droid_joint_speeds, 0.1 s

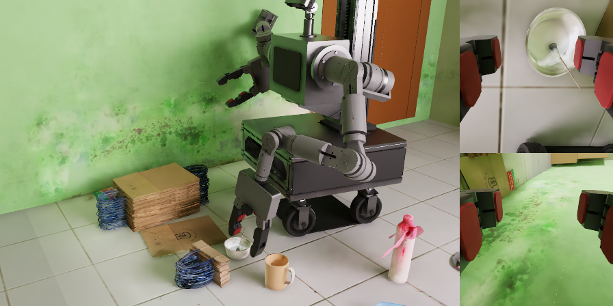R joints -15 -22 39 115 -130 -115 -134, 182 -506 473, 92 -2 -38, 38 -2 92, 106. L joints -107 -57 154 -114 -30 76 -86, 361 250 74, 9 -25 -96, 29 -92 27, 106. Camera 933 1683 994, -32 -89 -34, -94 34 0

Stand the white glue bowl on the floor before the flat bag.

[0.00, 0.00, 0.00, 0.00, 0.00, 0.00, 0.00, 0.00, -0.01, 0.02, -0.02, 0.01, -0.02, -0.02, 0.02, 0.00]
